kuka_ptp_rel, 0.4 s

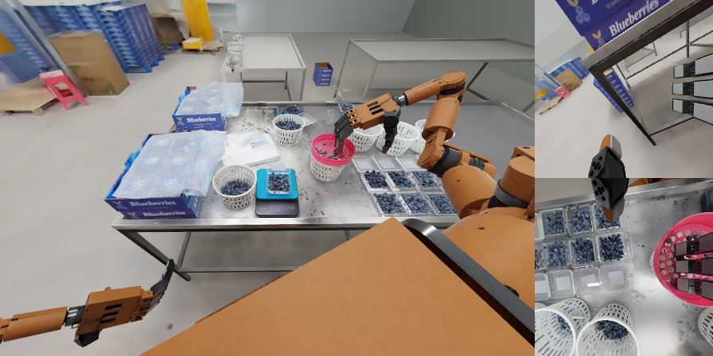R joints 156 -39 -63 -33 55 122 -88, 433 -676 197, -45 -42 -79, -87 2 49, 112, tips -129 -32 146, -221 -158 109, -196 -187 103, -170 -215 92. L joints -86 -76 -117 91 -59 -115 0, 451 383 -80, 91 30 -27, 31 -95 0, 121, tips -132 38 143, -216 178 107, -192 209 104, -161 233 93. Torso joints 627. Base. Head -26 49. Camera 81 -24 676, 60 -29 -75, -43 -90 0

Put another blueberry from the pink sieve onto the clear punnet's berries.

R: PTP_REL {A1 4.71, A2 0.16, A3 -0.99, A4 0.02, A5 -1.61, A6 2.39, A7 2.42}
R: GRIP(111.8)
R: SET_index({index_x -0.9, index_y -1.0, index_z 1.1})
R: SET_middle({middle_x -2.4, middle_y -2.8, middle_z 3.5})
R: SET_ring({ring_x -0.9, ring_y -1.1, ring_z 1.3})
